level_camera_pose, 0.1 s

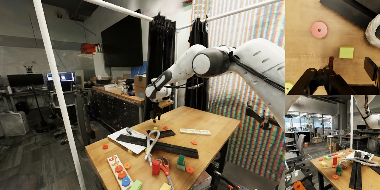R 105 429 865, 2 100 0, -73 2 -69, 53. Camera 511, -1 24 97, 100 3 0
R526607466502600500427502431053

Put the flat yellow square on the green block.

R524609467500600499427500432053
